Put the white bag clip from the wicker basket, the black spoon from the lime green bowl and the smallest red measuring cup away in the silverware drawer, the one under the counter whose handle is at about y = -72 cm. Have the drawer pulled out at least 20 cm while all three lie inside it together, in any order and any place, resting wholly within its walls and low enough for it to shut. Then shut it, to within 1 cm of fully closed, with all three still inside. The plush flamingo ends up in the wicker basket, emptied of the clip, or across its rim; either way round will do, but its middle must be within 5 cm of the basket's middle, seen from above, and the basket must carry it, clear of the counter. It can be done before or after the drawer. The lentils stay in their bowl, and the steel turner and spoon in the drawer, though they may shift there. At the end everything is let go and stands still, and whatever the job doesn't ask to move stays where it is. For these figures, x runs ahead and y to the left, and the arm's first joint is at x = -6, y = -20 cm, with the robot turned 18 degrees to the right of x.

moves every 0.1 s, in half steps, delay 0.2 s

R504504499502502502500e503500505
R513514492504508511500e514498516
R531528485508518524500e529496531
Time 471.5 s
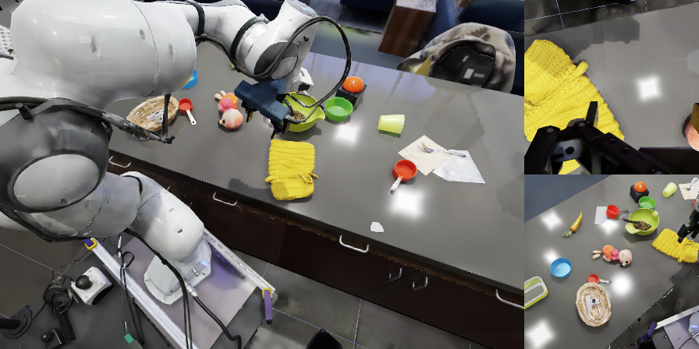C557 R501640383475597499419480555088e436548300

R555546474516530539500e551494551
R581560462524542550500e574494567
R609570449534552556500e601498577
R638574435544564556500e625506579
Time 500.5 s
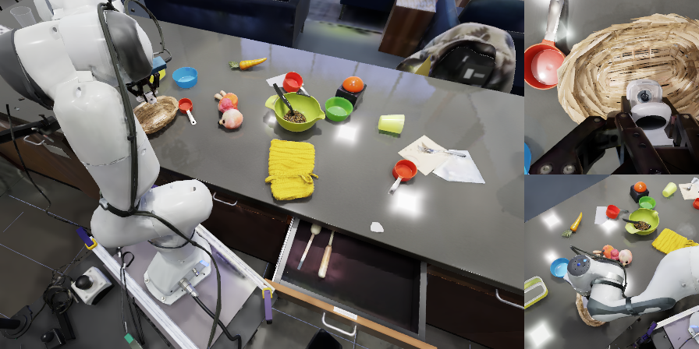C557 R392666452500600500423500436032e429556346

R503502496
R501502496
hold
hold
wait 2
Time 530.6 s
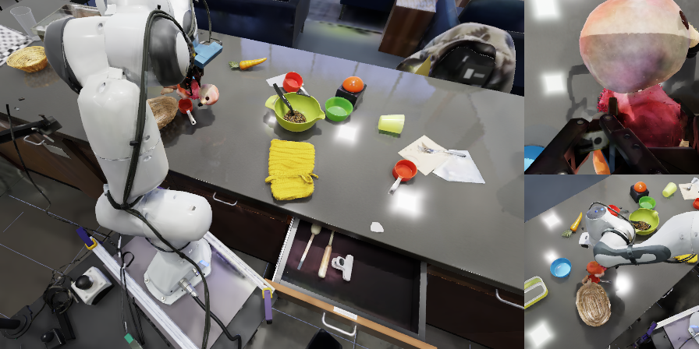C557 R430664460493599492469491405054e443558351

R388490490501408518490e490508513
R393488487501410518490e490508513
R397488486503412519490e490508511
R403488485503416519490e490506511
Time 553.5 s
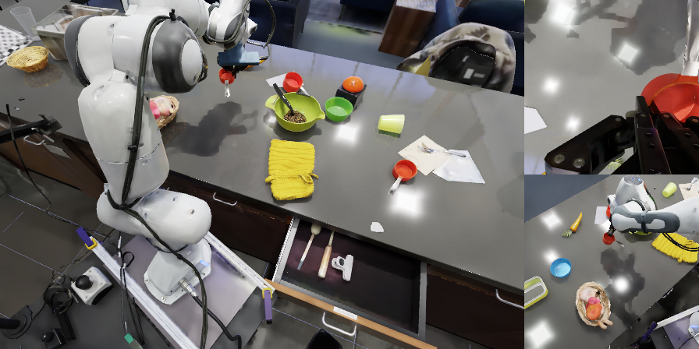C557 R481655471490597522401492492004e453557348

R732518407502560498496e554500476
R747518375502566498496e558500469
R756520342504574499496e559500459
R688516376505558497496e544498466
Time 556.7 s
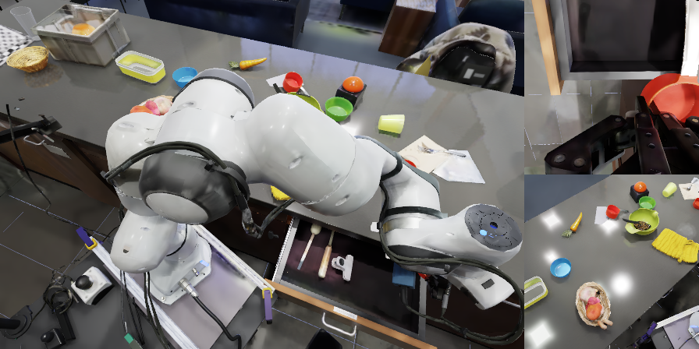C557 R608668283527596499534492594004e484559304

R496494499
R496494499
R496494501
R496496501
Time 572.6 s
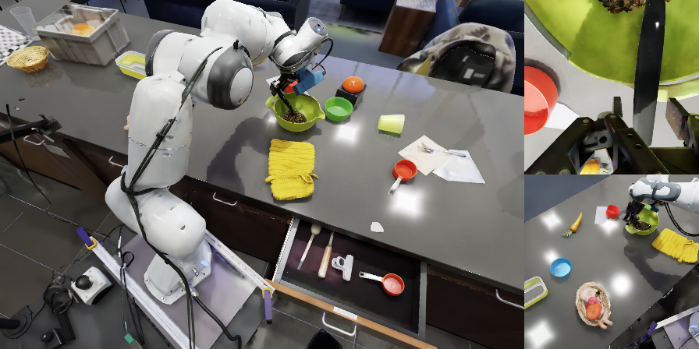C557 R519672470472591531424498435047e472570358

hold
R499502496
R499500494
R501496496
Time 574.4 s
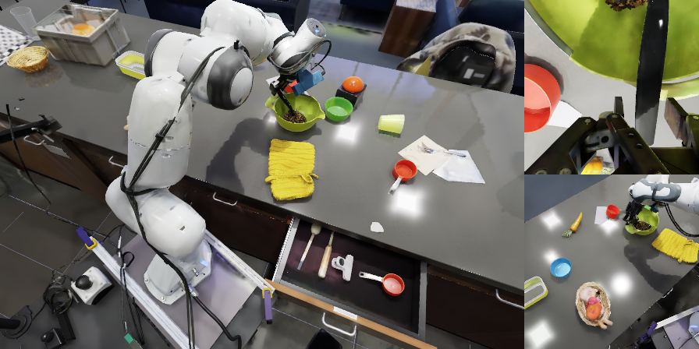C557 R519672470473591532424500435035e472570358

R500500500500500500475
R500500500500500500479
R500500500500500500479
R500500500500500500479
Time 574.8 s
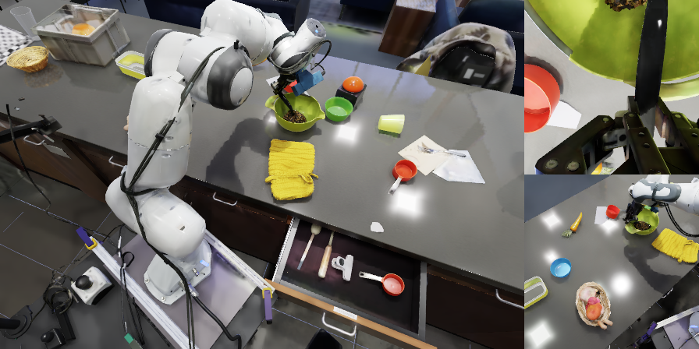C557 R519672470473591532424500435021e472569357

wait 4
R498468498
R499436496
R499396496
R499366496
R503350496
R506348499
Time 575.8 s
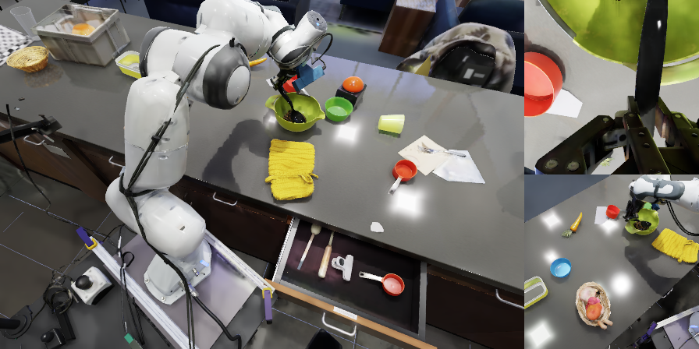C557 R518661470472590534424501434021e470566355

R511396498494504499490
R512446500492504499490
R512490500492504499490
R512510502492502499490
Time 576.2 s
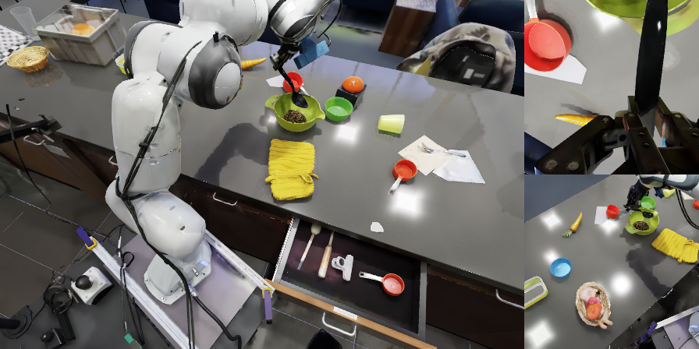C557 R517641470472589535424502434021e468562350

R512514502492502499490
R512512502492502499490
R512508504494502499490
R511504508
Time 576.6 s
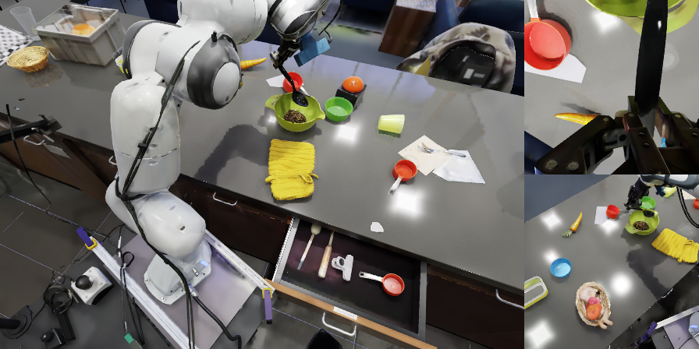C557 R517642469472590533424501435021e468562350

R507500507
R503498505
hold
hold
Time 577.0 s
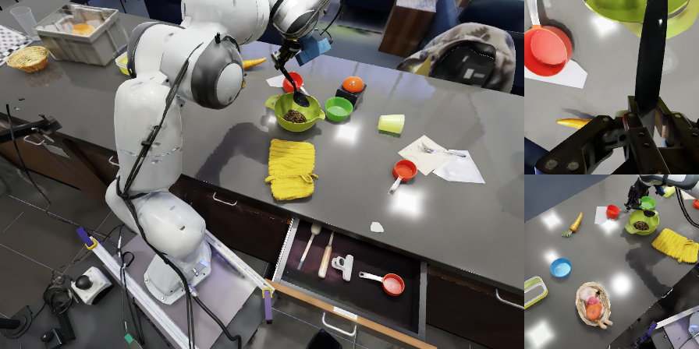C557 R519643470473591532424500435021e469563352

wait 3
R509504491498504502490e500500498
R541512474495514503490e509502497
R586524445489532506490e519504493
R638540409484550510490e534508489
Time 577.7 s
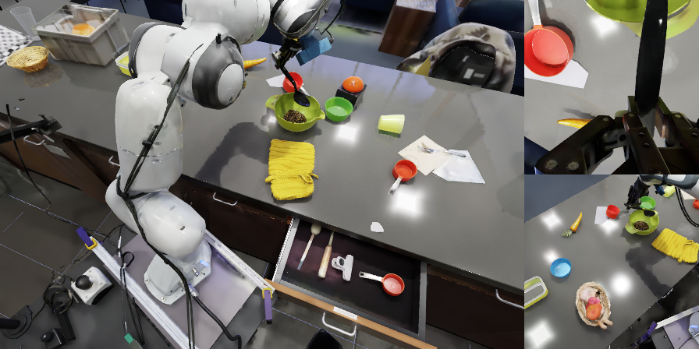C557 R520643469473591532423499437021e470564352

R683556367478568513490e547514483
R719568322473586516490e558516479
R660552363482564513490e545514483
R666554336479574515490e548514477
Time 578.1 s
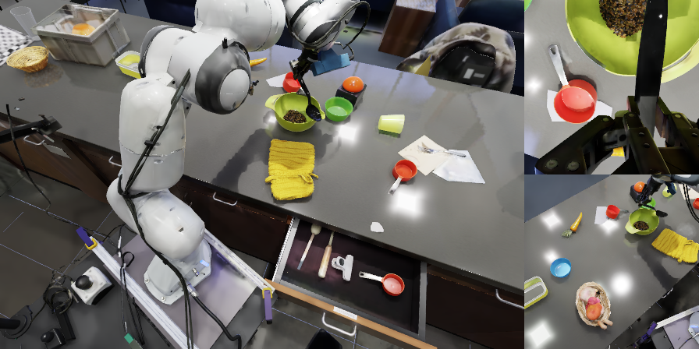C557 R545649452478593530407490464021e475565350

R674558301477590519490e553516472
R628544344482572513490e540512478
R647550293479584517490e549516469
R652554245475602518490e555518460
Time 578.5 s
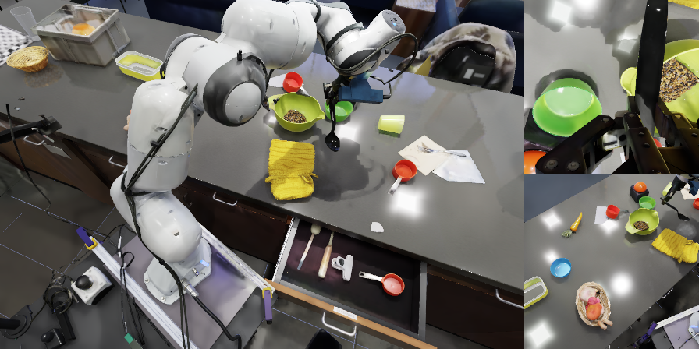C557 R572657423483595526402482505021e482567346

R611542299481580515490e541514470
R615544251479592517490e549518459
R605544213477606519490e550520451
R573534283482582513490e538516464
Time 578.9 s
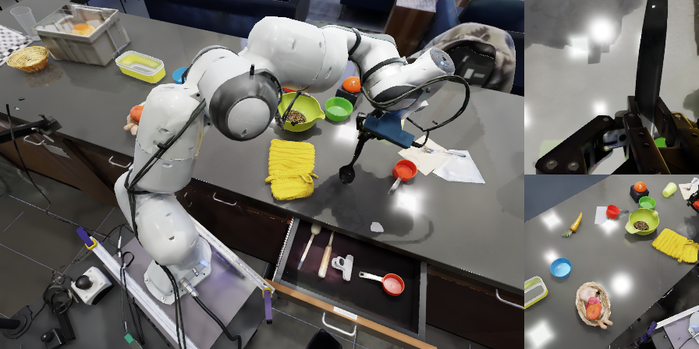C557 R593664387487597521416478549021e490570340

R565534243482590513490e542518454
R549532218479602515490e543518448
R532524288484580512490e530516462
R516522262484584512490e534516453
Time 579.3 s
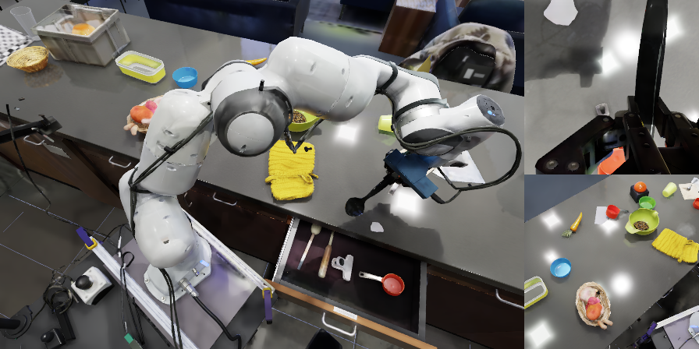C557 R605668346489598514451482585021e495572333

R501518253482590511490e532516450
R486516232480598513490e531518446
R473512236482594511490e529518444
R466510272484582510490e524516449
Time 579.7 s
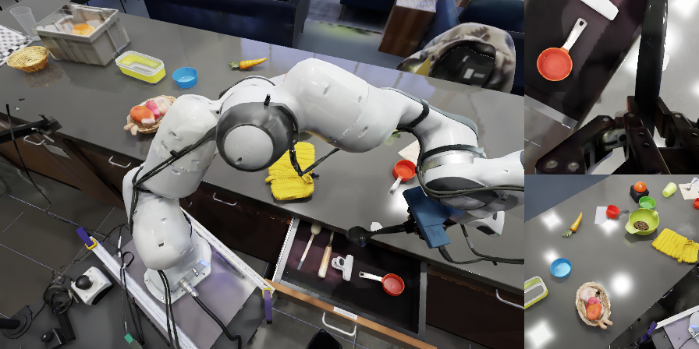C557 R606670306489599508494491599021e500573326

R466506331489566508490e518514460
R478506397493546505490e514512476
R491508456497526504490e510508489
R500508490500514500490
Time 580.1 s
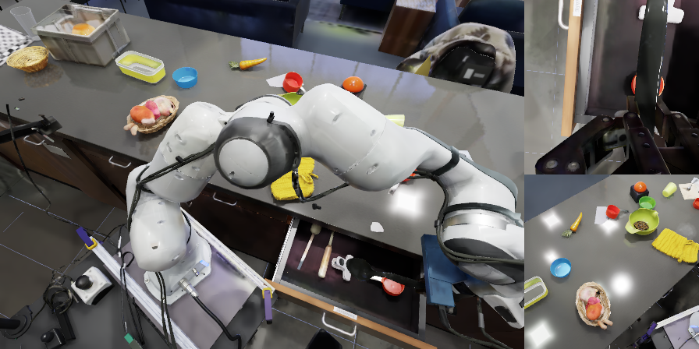C557 R600670274487599504531500595021e503575320

R503510505502506500490
R503508505
R502508502
R502508500
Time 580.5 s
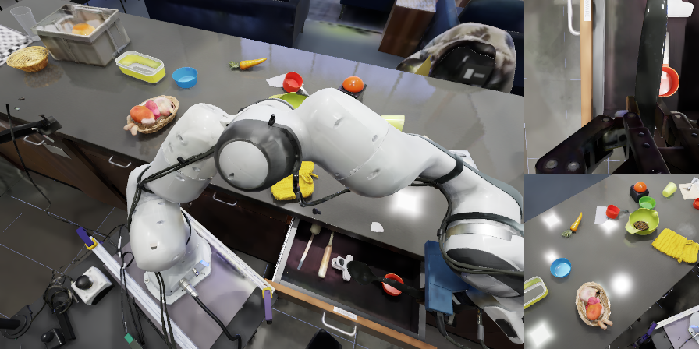C557 R600670272487599504535501594021e503575319

R500506500
R502504500
hold
hold
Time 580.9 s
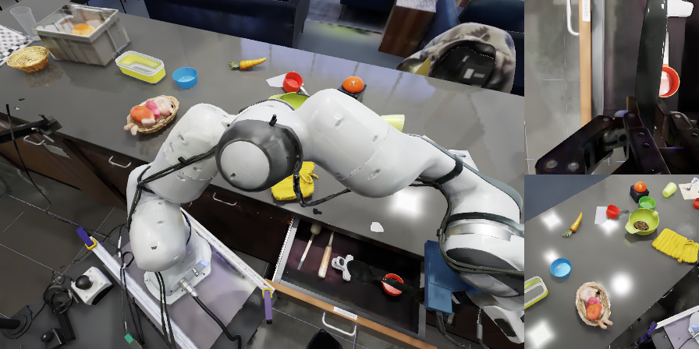C557 R600671273486599504536501593021e503576319

hold
hold
hold
R505530507e509512506
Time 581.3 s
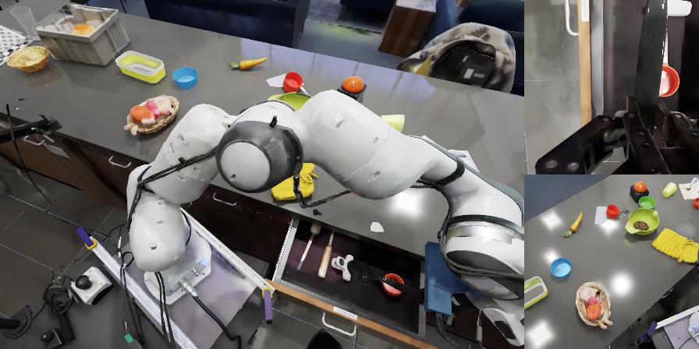C557 R600671272487599505536500593021e504577319

R512602512e534546516
R516692513502498500490e562592530
R510768500e581636539
R502722486494496499490e566614533
R489716468488496500490e556618531
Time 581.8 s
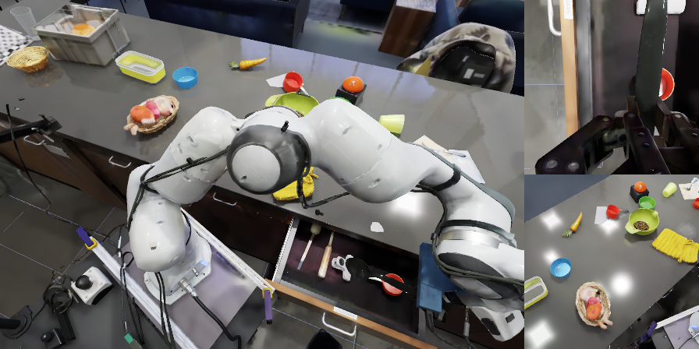C557 R602689277487599510537495593021e509584321

R489652468488496498490e535588524
R500582478493496495490e518550517
R507530483493496495490
R512496488495496493490
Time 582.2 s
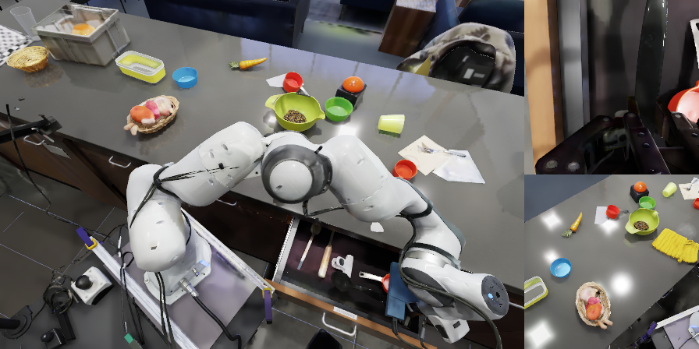C557 R599720274484598508538499593021e517599324

R514482490495496493490
R510482487495498493490
R504484486495498495490
R502488490497498495490
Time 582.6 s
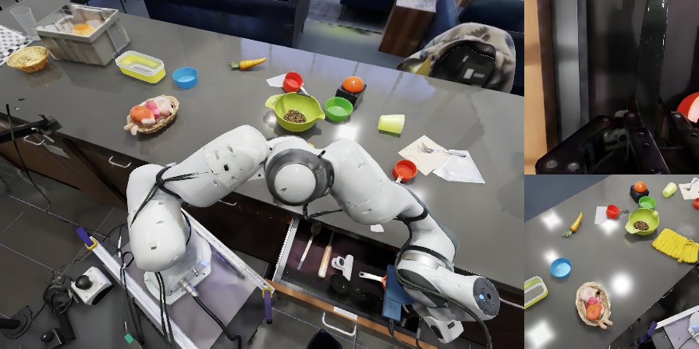C557 R600721274485599507537499593021e518602324

R497492495
R494496501
R491498503
R491498505
